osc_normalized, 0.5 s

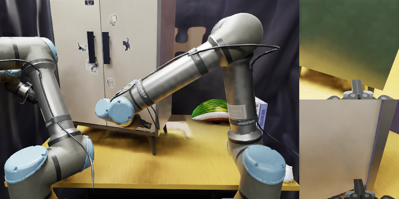R 367 -9 178, 68 -53 -50, -61 -79 0, 0. L 597 515 187, 4 -87 -50, -100 -5 0, 1. Camera -558 -3 582, 96 -1 -28, -1 -100 1

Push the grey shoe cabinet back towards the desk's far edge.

[0.037, -0.067, 0.035, 0.001, 0.000, 0.025, 0.99, 0.000, 0.000, 0.000, 0.000, 0.000, 0.000, 1.00]
